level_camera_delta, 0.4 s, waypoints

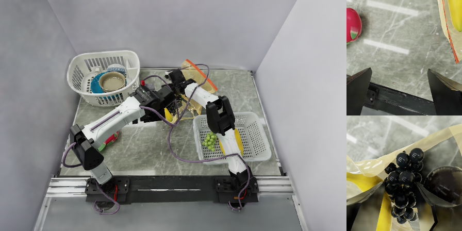R -19 917 649, -47 80 37, 85 30 44, 47. L -109 735 423, -26 83 48, 96 16 24, 87. Camera 962, 1 86 51, 100 -1 0

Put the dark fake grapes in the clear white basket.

R500500500500500500496 L499500501500500500501
